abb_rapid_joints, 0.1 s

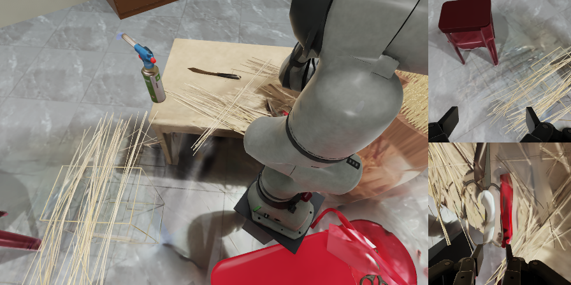R joints -81 -15 0 -171 1 155 -59, 51 -619 496, 1 0 -100, -38 -92 0, 33. L joints 6 -64 6 -161 2 126 8, 347 368 801, 48 0 -88, 0 -100 0, 88. Camera 5 -2 1219, 31 -40 -86, -79 -61 0
T_ROB_R: MoveAbsJ [-81.0,-15.2,0.1,-170.5,0.5,154.7,-59.4], vmax, fine, tool0;
T_ROB_R: g_MoveTo 33.1;
T_ROB_L: MoveAbsJ [5.8,-63.7,6.0,-161.4,1.7,126.1,8.4], vmax, fine, tool0;
T_ROB_L: g_MoveTo 88.0;

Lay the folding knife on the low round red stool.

T_ROB_R: MoveAbsJ [-80.1,-12.5,0.9,-170.6,1.5,157.4,-58.7], vmax, fine, tool0;
T_ROB_R: g_MoveTo 33.5;
